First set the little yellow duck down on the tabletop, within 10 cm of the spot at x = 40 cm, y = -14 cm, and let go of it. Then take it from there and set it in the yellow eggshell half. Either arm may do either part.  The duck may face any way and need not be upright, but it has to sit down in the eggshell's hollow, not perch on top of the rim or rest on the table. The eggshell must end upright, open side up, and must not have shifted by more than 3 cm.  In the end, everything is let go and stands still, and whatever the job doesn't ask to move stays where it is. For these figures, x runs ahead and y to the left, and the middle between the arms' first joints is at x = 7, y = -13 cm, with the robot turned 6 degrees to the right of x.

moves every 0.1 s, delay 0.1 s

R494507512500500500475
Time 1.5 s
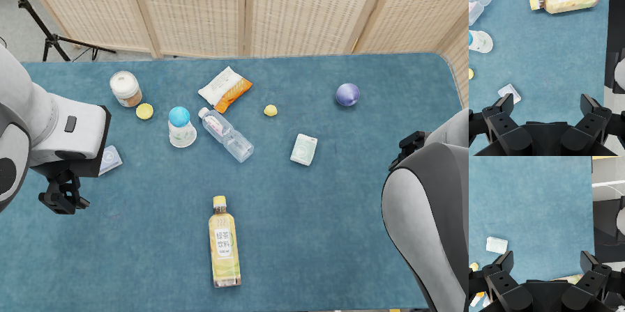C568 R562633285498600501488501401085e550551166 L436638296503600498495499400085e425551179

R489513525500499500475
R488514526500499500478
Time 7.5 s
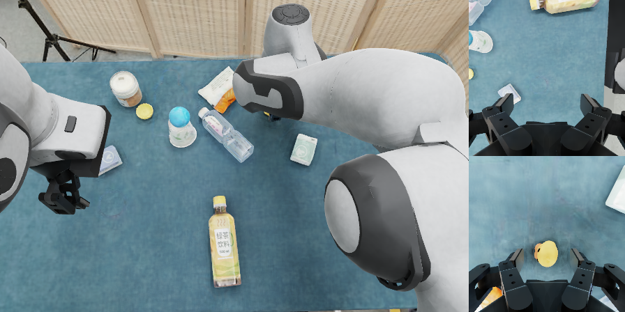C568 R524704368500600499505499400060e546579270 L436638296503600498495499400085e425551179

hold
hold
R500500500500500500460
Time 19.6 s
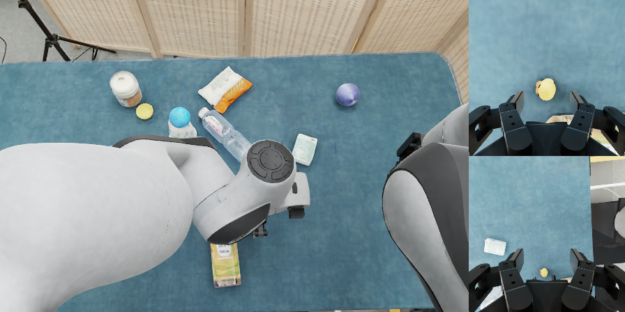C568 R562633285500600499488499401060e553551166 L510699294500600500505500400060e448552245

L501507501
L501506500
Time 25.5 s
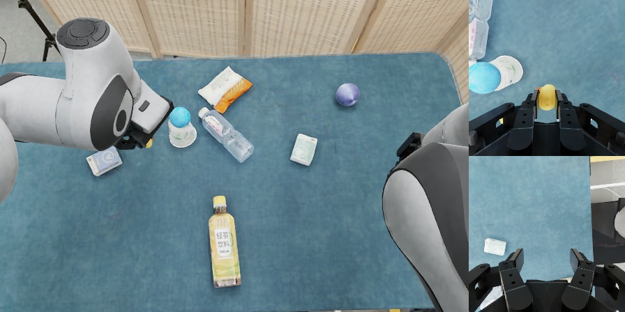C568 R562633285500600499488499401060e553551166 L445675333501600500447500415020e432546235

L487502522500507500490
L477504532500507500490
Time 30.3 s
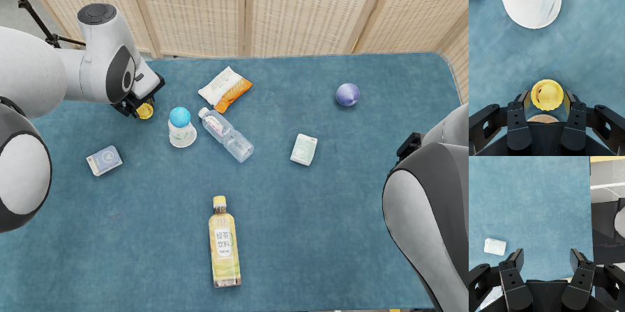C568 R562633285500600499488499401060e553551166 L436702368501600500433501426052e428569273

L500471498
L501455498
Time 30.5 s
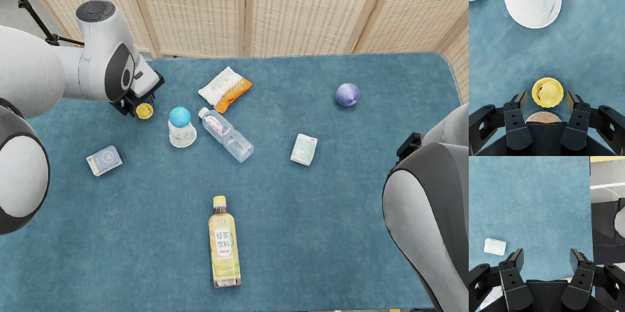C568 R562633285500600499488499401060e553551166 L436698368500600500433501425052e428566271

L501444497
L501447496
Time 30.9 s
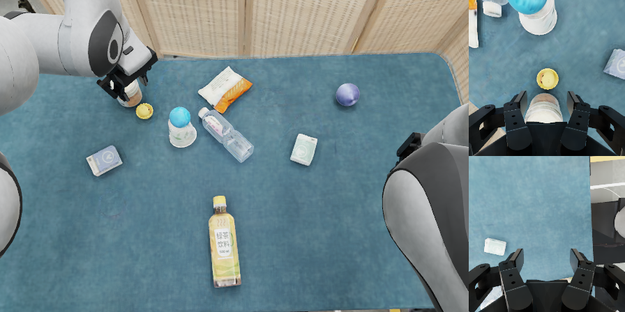C568 R562633285500600499488499401060e553551166 L436677368500600500433500425052e428559263

L501506499
L501502500
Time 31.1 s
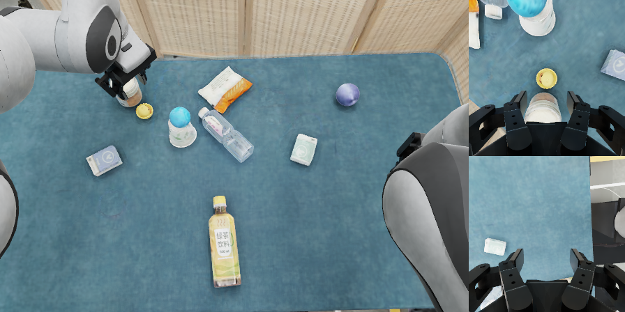C568 R562633285500600499488499401060e553551166 L436679367500600500433500425052e428559263

L500498500
hold
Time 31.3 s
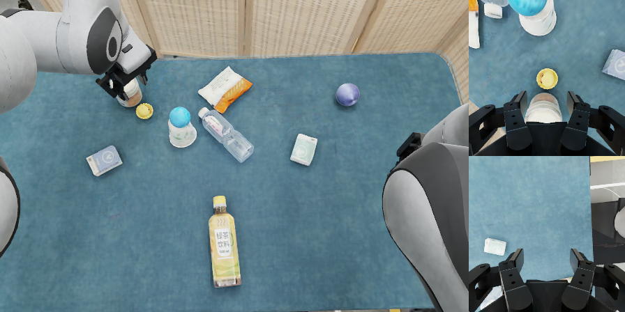C568 R562633285500600499488499401060e553551166 L436679368500600500433500425052e428559263

hold
hold
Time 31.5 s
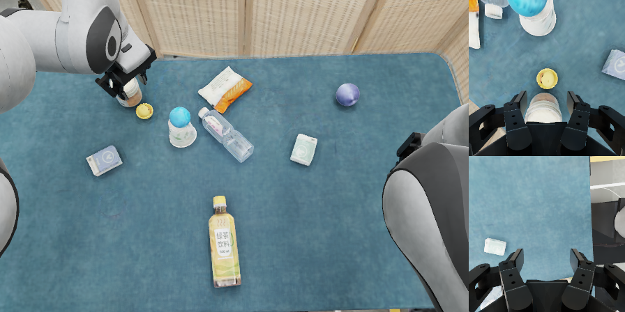C568 R562633285500600499488499401060e553551166 L436679368501600500433500425052e428559263

hold
hold
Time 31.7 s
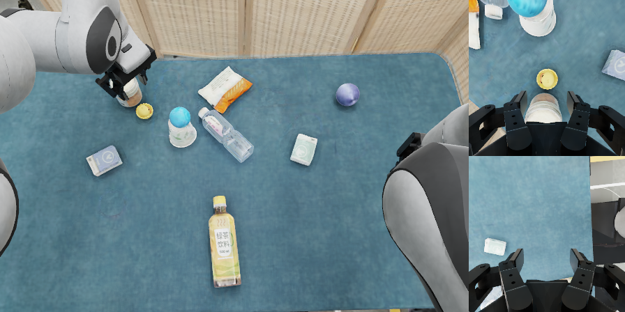C568 R562633285500600499488499401060e553551166 L436679368501600500433500426052e428559263

hold
hold
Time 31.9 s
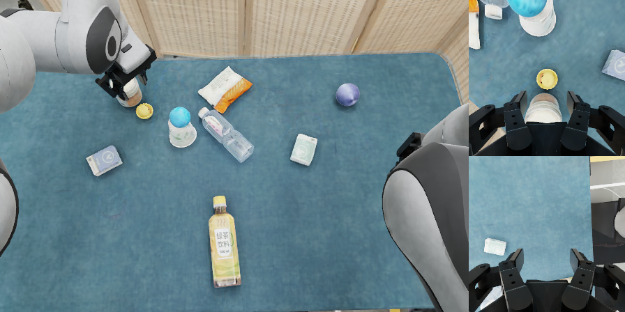C568 R562633285500600499488499401060e553551166 L436679368501600500433500426052e428559263

hold
hold
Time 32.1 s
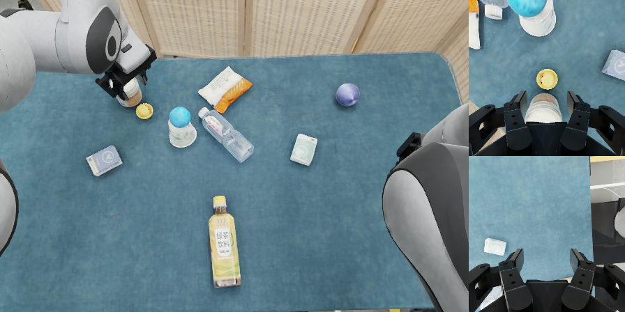C568 R562633285500600499488499401060e553551166 L436679368501600500433500426052e428559263

hold
hold
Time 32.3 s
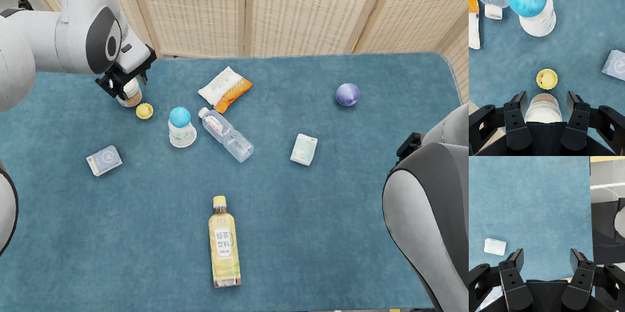C568 R562633285500600499488499401060e553551166 L436679367501600500433500426052e428559263

hold
hold
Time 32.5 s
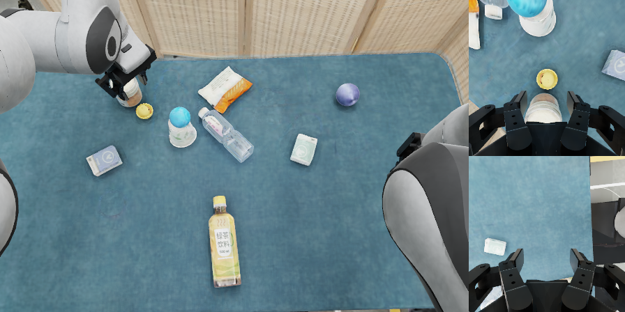C568 R562633285500600499488499401060e553551166 L436679367501600500433500426052e428559263

hold
hold
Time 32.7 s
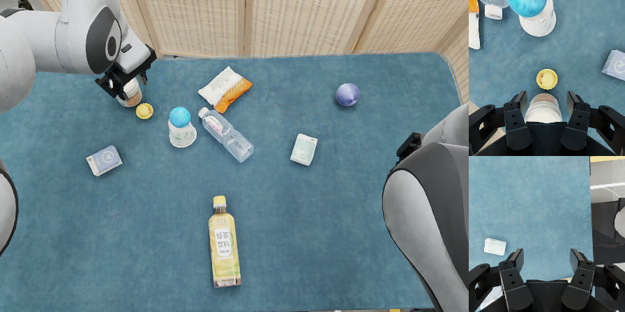C568 R562633285500600499488499401060e553551166 L436679367501600500433500426052e428559263

done
